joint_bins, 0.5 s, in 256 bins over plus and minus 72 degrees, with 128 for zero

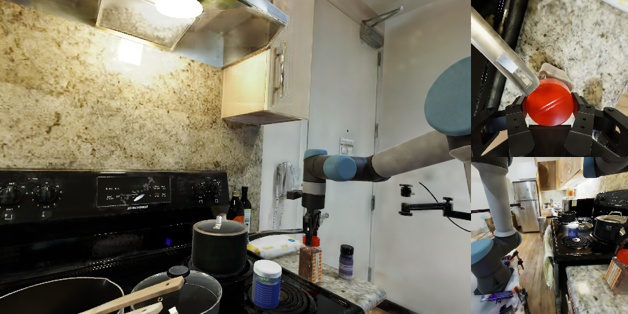R joints -204 -79 97 -108 -90 -44, 559 -104 76, 1 0 -100, 34 -94 0, 52. Camera 75 600 332, 80 -60 1, -60 -80 5

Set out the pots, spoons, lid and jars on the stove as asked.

125 119 133 132 128 125 36
